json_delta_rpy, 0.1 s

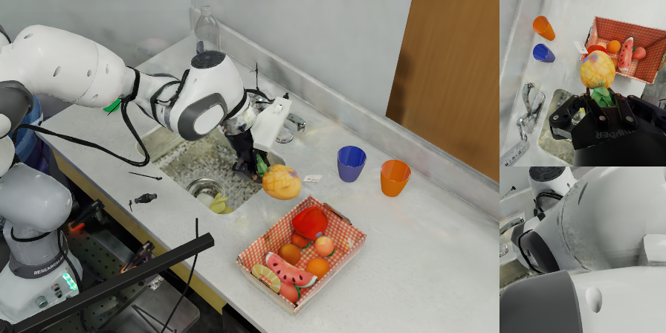R 448 -270 197, 19 -27 -94, -94 -31 -11, 43. Camera -265 -872 1288, 49 44 -75, 67 -74 0

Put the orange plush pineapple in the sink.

{"arm": {"position": {"x": 10.4, "y": 23.9, "z": -2.9}, "rotation": {"roll": 1.3, "pitch": -0.4, "yaw": -1.4}, "grip": 0.03}}
